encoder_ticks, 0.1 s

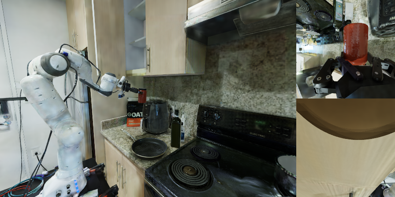R joints 8 -22 19 -132 -73 125 100, 555 101 435, 75 -56 -34, 59 81 -1, 72. Camera -36 -738 541, 61 78 -15, 79 -62 -1
2135,1793,2260,546,1217,3467,3188,72

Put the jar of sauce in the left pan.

2117,1791,2278,517,1181,3424,3257,32
